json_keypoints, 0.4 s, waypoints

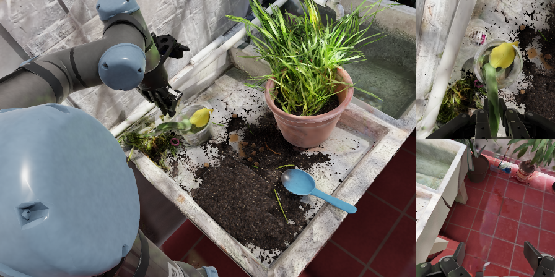R 368 -371 413, 47 -2 -88, -1 -100 2, 88. L 463 457 164, 0 1 -100, -7 -100 -1, 19. Camera 80 -2 753, 45 42 -79, 44 -87 -22
{"right": {"points": [311.8, -368.7, 518.8, 368.8, -317.5, 411.9, 368.2, -425.0, 414.1]}, "left": {"points": [462.1, 455.6, 284.3, 461.2, 437.1, 164.1, 463.8, 476.3, 164.5]}}

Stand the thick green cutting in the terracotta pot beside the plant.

{"left": {"points": [461.2, 460.4, 286.4, 460.8, 440.4, 166.4, 462.0, 480.4, 166.4]}}
